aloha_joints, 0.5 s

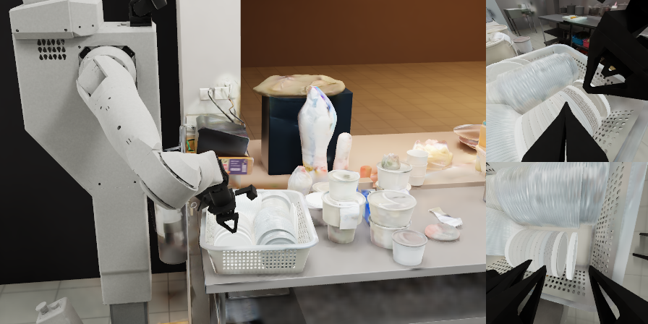R joints -49 -67 93 134 -119 -4 -58, 340 -154 153, 32 18 -93, -5 -98 -21, 68. L joints -11 32 -48 -121 16 24 -12, 344 -72 142, 66 -63 -42, -69 -72 -1, 0. Camera 152 -1744 936, 13 93 -34, 99 -14 0
[-0.190, 0.559, -0.842, -2.115, 0.282, 0.421, -0.203, 0.00, -0.861, -1.173, 1.624, 2.332, -2.085, -0.072, -1.014, 0.76]

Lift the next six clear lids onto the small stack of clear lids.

[-0.191, 0.556, -0.850, -2.085, 0.274, 0.381, -0.197, 0.00, -0.847, -1.149, 1.635, 2.303, -2.062, -0.061, -1.005, 0.79]
